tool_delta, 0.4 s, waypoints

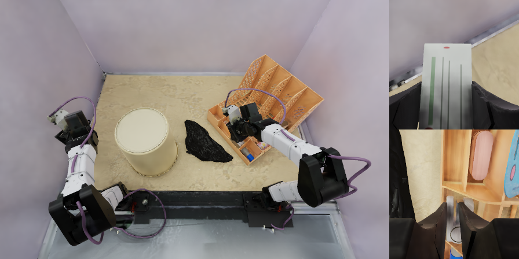R 189 791 399, -34 85 41, 78 1 63, 16. L -491 716 346, -75 55 37, 47 5 88, 55. Camera 857, 0 88 48, 100 -1 0

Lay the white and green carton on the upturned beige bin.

R535506463495506499484 L557516441486505503487
